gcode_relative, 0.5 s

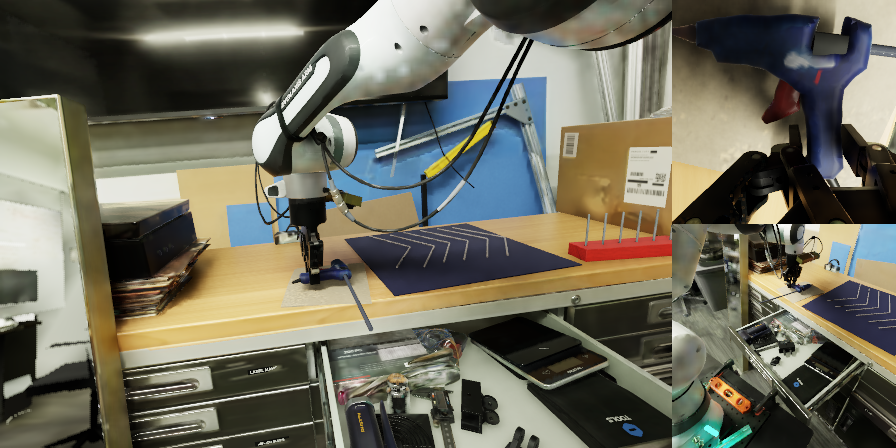R 708 204 36, -4 2 -100, -100 6 4, 31. Camera 73 357 298, 92 -31 -23, -33 -94 -7

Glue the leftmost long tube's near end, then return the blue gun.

G91 G1 X-0.1 Y-0.3 Z-6.9 A-0.2 B0.1 C-0.1 S0.0
